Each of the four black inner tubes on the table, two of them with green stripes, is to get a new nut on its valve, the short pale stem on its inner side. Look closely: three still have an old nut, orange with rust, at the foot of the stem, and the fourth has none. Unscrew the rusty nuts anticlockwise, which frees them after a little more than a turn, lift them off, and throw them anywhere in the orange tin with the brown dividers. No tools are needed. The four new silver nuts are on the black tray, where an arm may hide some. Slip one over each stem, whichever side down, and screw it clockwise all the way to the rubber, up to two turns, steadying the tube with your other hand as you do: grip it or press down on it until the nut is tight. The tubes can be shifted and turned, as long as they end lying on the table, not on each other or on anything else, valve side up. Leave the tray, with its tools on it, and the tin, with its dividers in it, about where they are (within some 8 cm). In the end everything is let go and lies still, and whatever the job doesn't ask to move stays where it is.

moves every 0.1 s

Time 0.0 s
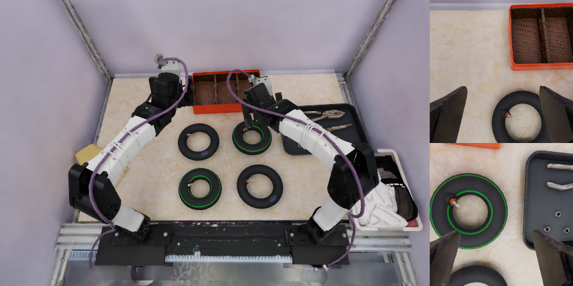C561 R538701385509572569598481506085 L460680399500544590600500501085

R500502500499500502461 L507503498501501500471
R500505500497499505461 L514506496502503500471
R501510501494499510472 L528512491504506499479
R502515502491499514500 L542512489507509498500
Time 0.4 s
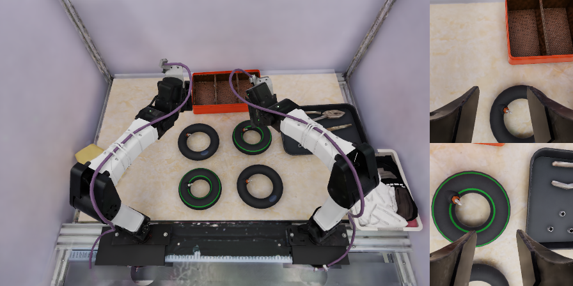C561 R538702384506574567598484508047 L462685397501546589600501498056

R499519502488498520500 L556512486511511496500
R494523502485497525500 L565510485515512495500
R489526502484496528500 L569510485517513494500
R484527503483495530500 L571510487518513493500
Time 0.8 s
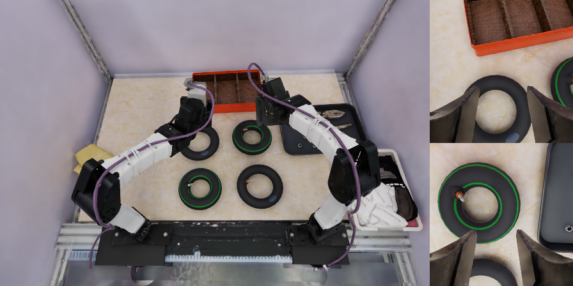C561 R540709385490583556599507508047 L483697388517541589598500481056

R479526503483494531500 L570513489518513493500
R476522505484494532500 L569515489517512493500
R475517505486495530500 L568517488517513493500
R476511506488495528500 L569516488518513492500
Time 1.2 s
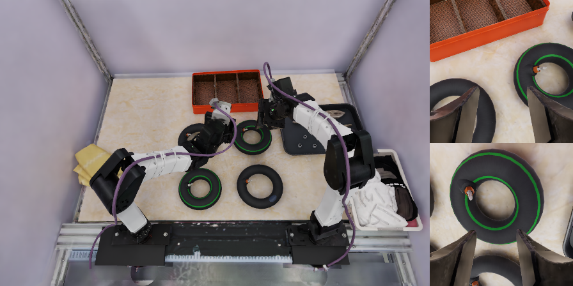C561 R538719386467586539594533506047 L504709382533533588594501465056

R477504507491496525500 L560514490517512491500
R479499508494496522500 L553512492516511491500
R482494509497497517500 L540506495515509491500
R485490510499498514500 L532501497514507491500
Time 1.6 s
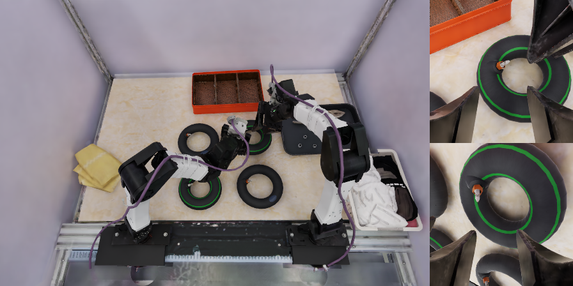C561 R534724385454583530588548503047 L517720378542526587590502456056

R488488511501499511500 L523497498512506492500
R490487512503499509500 L518495498510506493500
R492487513503500507500 L512491499508505494500
R493487512504500506500 L510490499506504495500
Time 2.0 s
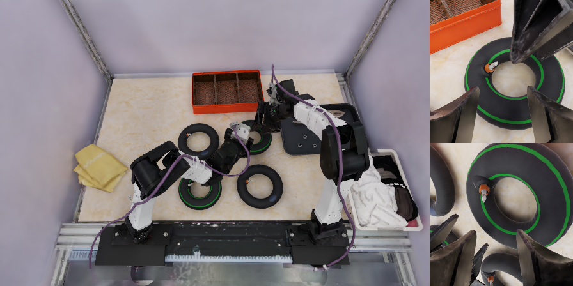C561 R533724385449581528585553502047 L522723378547518587588501452056

R494488511503500505500 L508490499505503496500
R495488511504500504500 L506491499504502497500
R495489511503500504500 L506493499504502498500
R496490510503500503500 L505494498503502499500
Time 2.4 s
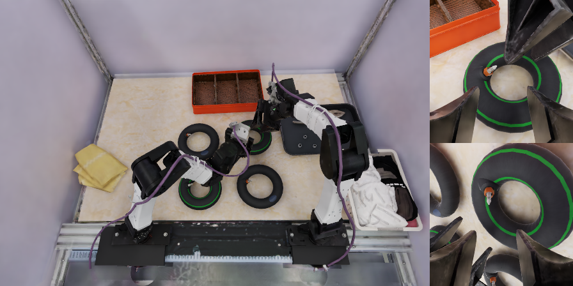C561 R532722386447579529584555503047 L522722378547516587588501452056

R497493507502500502500 L505495498503502499500
R499497503 L505495498502502499500
L504497498
L503498499
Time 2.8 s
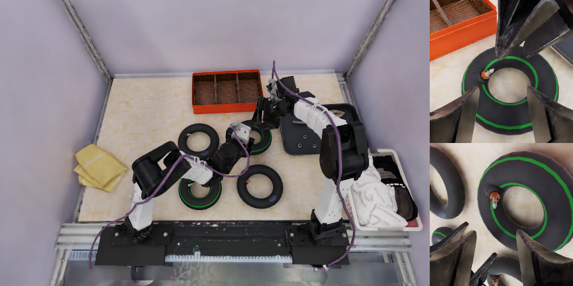C561 R531721388446578531583556504047 L523721378549514586587501451056

hold
hold
hold
L502507499500502500500
L503514498500504500500
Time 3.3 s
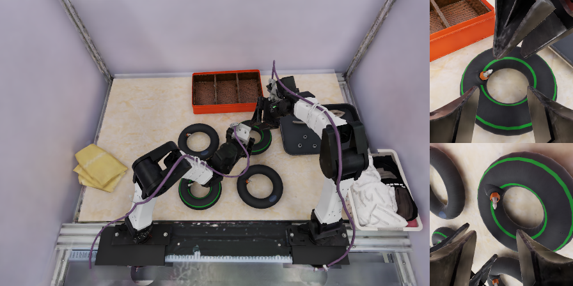C561 R531721388446578531583556504047 L524722377550513586586501450056

R499502499499504502500 L504520498500505500500
R497503499497509504500 L504522497500506500500
R496505499496513506500 L502518499500504499500
R496508496495515506500 L501513501
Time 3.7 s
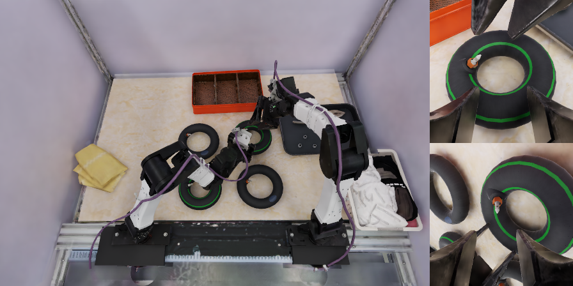C561 R530722389445577533581559497047 L526730376555515582583501445056

R494512497492516507500 L497512502500500500500
R491511502491518507500 L494516501499500502500
R489512506491519508500 L489527498496499506500
R488519506489519508500 L486536496494499510500
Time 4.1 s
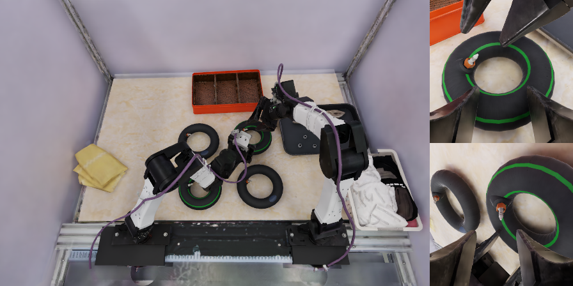C561 R528723391444575536574565480047 L526730376555512582583500444056

R492522501489515505500 L486537495493500511500
R492524499489513504500 L483544494491500513500
R493520497491511503500 L481550492490500515500
R492518497492510503500 L480555491489500517500
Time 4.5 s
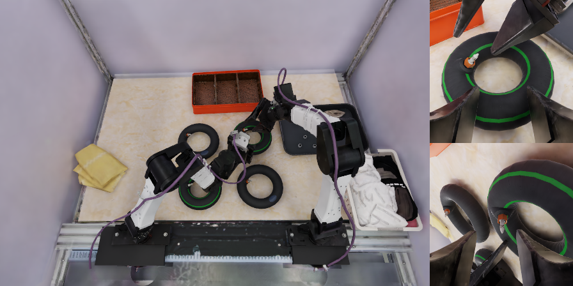C561 R526726393444574537566567465047 L526730375556510582583499444056

R493518496493509502500 L480558490488500518500
R495517495494507501500 L479560490487500519500
R495517495495504499500 L479560490487500519500
R495518495497502498500 L479559490487500519500
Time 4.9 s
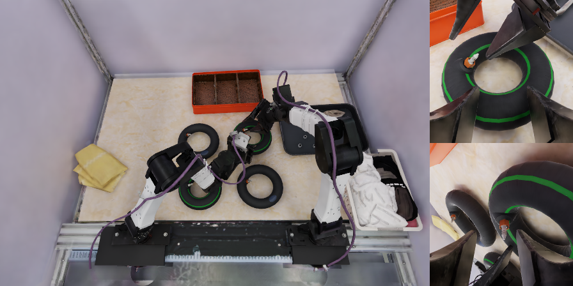C561 R525728394444574537561567458047 L526730375556510582583499444056

R494519496497501498500 L479559490487500519500
R494516496 L479559490487500519500
R494514497 L480559490487500519500
R494512498 L480559490487500519500
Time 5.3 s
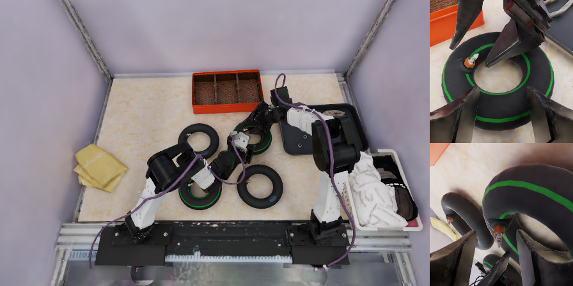C561 R524731394444575535561566456047 L526730375556509582583499444056

R495510498 L480559490486500520500
R496508498 L479559490486500520500
R497506498 L479559490486500520500
R498505498 L479559490487500519500
R498505498 L480559490487500520500
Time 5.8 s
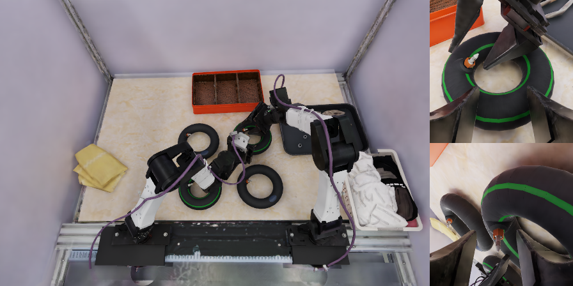C561 R523732394444575535561566456047 L526730375556509582583499444056

R498505498 L479559490486500520500
R498505497 L480559490486500520500
R499505497 L479559490486500520500
R500505497 L480559490486500520500
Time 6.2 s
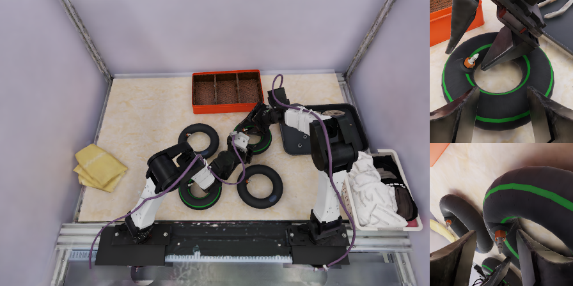C561 R522733394445575536562566457047 L526730375556509582583499444056

R502505497 L479559490486500520500
R502504496 L479559490486500520500
R501504496 L480559490487500519500
R501502498 L480559490487500519500
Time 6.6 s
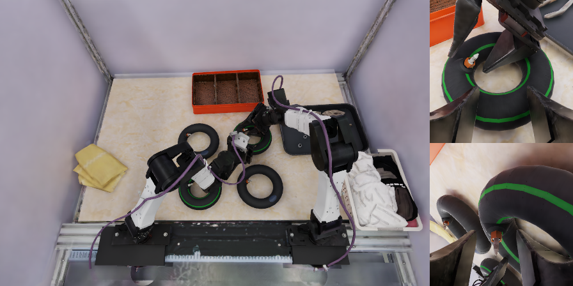C561 R523734393446576536562565456047 L526730375556509582583499444056

L480559490486500520500
L479559490486500520500
L479559490486500520500
R499500499500499499500 L478562489486500520500
R497500498500497498500 L478565488485500521500
R497500498500496498500 L477567487485500522500
R497500497500496497500 L476570487484500522500
R497499499501497498460 L475570487484500522500
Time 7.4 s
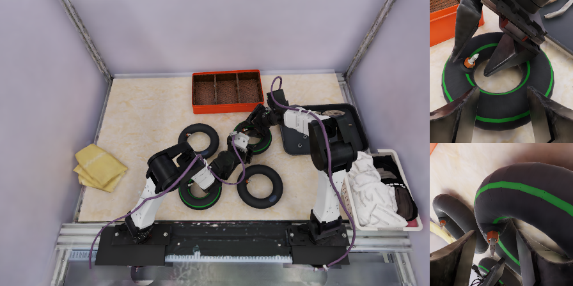C561 R522735392446577534563564456041 L526730375556509582583499444056

R498496501502497498460 L475569487484500522500
R498495502502497499466 L476568487484500522500
R500498500501498498478 L476569487484500522500
R500498500501498498478 L476568487484500522500
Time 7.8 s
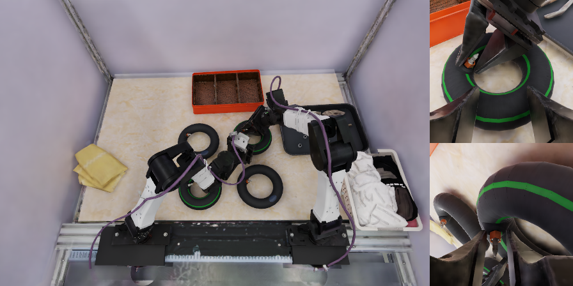C561 R522734392446576534563564457023 L526730375556509582583499444056

R500498500501498498478 L476569487484500522500
R500497501508488494490 L476568487484500522500
R500497501515479490490 L476568488484500522500
R499496501526464483490 L476568488484499522500
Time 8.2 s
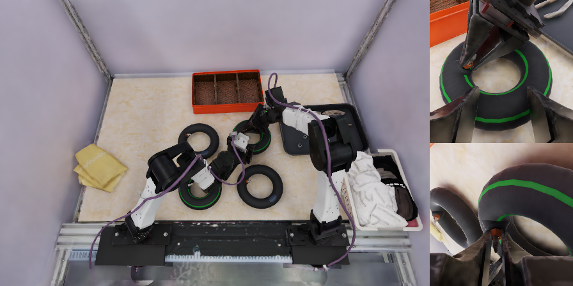C561 R522733392446577534572563470011 L526730375556509582583499444056

R498498501534454478490 L476568488484499522500
R497498500539446475490 L476568487484500522500
R498498499542442474490 L476568488484499522500
R500500500500500500490 L500500500500500500500
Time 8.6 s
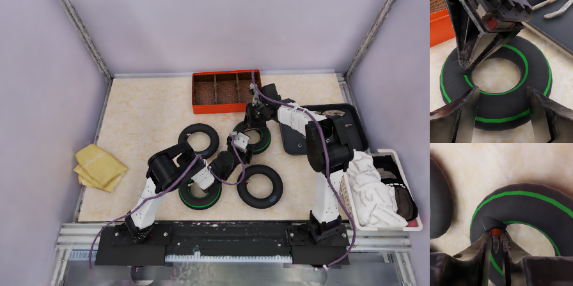C561 R520733392447578534585546526011 L526730375556509582583499444056

R500500500500500500490
R501500500494508503490 L499503500
L499504500
L499504500
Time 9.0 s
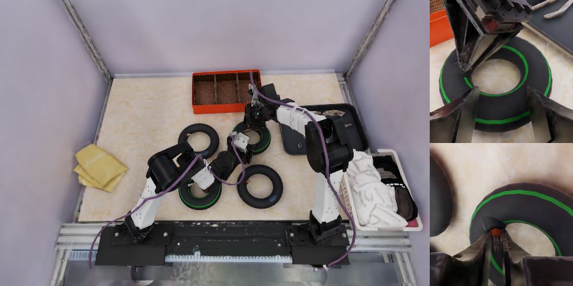C561 R520733392448579533585547524011 L526730375556509582583499444056

R501500502 L499504500
R501500502 L499504500
R501500503509490497490 L496513498497500504500
R501500503519477492490 L492522497495500507500
R500499501530461484490 L489530495493499510500
